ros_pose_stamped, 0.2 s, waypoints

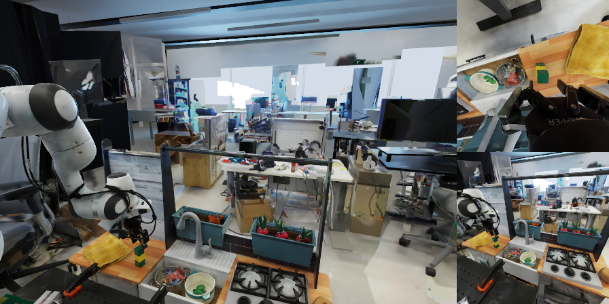R 573 180 210, 16 -2 -99, 20 98 1, 67. Camera -38 -477 840, 90 36 -26, 37 -93 0
pose: {position: {x: 0.5733, y: 0.1803, z: 0.2102}, orientation: {x: 0.101, y: 0.992, z: -0.003, w: 0.078}}
gripper: {position: 0.0672}

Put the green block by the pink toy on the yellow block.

pose: {position: {x: 0.5547, y: 0.1729, z: 0.2702}, orientation: {x: 0.101, y: 0.993, z: -0.009, w: 0.065}}
gripper: {position: 0.0697}
